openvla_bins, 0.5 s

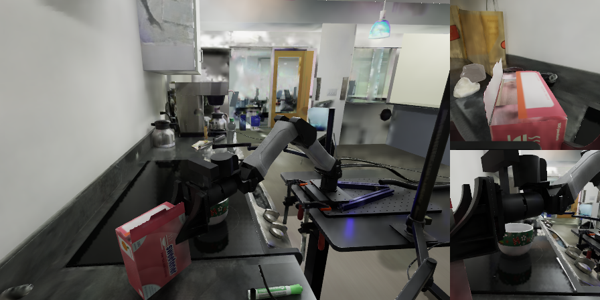R -123 193 515, -73 29 -62, -68 -21 71, 61. Camera 441, 0 -96 -29

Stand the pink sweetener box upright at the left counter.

138 151 99 129 128 127 175
